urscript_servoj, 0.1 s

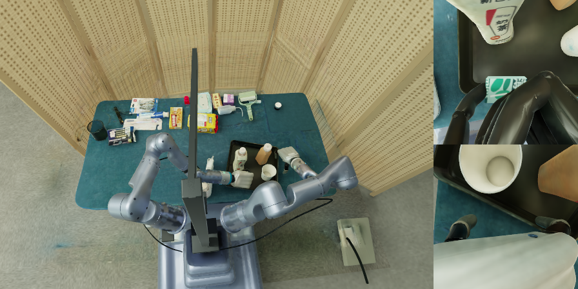R joints 19 -59 6 -89 -85 40 -5, 316 -407 73, -14 12 -98, 96 27 -10, 86, tips 1 76 143, -6 151 146, -16 79 90, -33 76 77, -52 81 73. L joints -105 -105 -10 -92 36 31 89, 232 -183 92, 26 -5 -96, -18 -98 1, 46, tips 3 79 139, 16 118 160, 23 70 97, 37 78 83, 50 83 70. Camera -199 -29 1271, 48 -3 -88, -4 -100 1
servoj([0.3350, -1.0237, 0.1000, -1.5570, -1.4749, 0.7050, -0.0864]) # right
rq_move(41) # right
set_thumb([0.001, 0.076, 0.143]) # right
set_index([-0.006, 0.151, 0.146]) # right
set_middle([-0.016, 0.079, 0.090]) # right
set_ring([-0.033, 0.076, 0.077]) # right
set_little([-0.052, 0.081, 0.073]) # right
servoj([-1.8302, -1.8244, -0.1793, -1.5981, 0.6366, 0.5474, 1.5607]) # left
rq_move(140) # left
set_thumb([0.003, 0.079, 0.139]) # left
set_index([0.016, 0.118, 0.160]) # left
set_middle([0.023, 0.070, 0.097]) # left
set_ring([0.037, 0.078, 0.083]) # left
set_little([0.050, 0.083, 0.070]) # left

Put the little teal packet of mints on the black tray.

servoj([0.3468, -1.0371, 0.1002, -1.5372, -1.4746, 0.6909, -0.0754]) # right
rq_move(45) # right
servoj([-1.8812, -1.9114, -0.2201, -1.4311, 0.6220, 0.4846, 1.5295]) # left
rq_move(255) # left
